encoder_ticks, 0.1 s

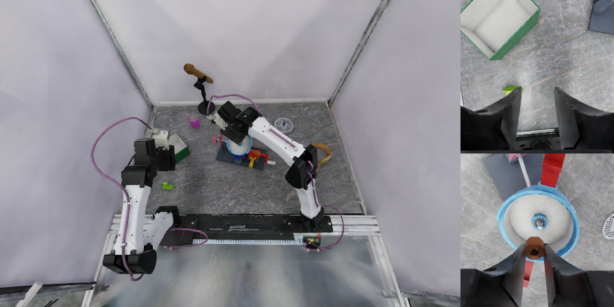R joints 47 118 122 -67 9 -13, 339 10 208, 41 21 -89, 80 -56 23, 23. L joints 1 46 58 -56 4 4, 216 296 236, 71 -6 -70, -9 -100 0, 39. Camera -173 0 971, 50 5 -87, 1 -100 -5
2579,3391,3431,1281,2153,1904,23,2057,2570,2706,1409,2095,2098,39

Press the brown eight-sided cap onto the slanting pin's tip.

2571,3400,3425,1306,2162,1885,0,2057,2570,2706,1409,2095,2098,40
